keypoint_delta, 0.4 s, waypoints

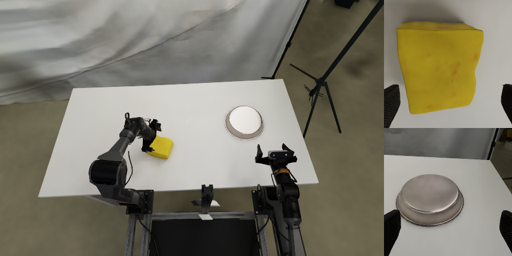R 336 826 346, 3 35 93, 100 -7 0, 99. L -202 926 433, 18 97 14, 28 -19 94, 99. Camera 1037, -1 88 47, 100 2 0

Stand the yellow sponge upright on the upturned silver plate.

R500500500496501500505500500 L499503496499504500498499490
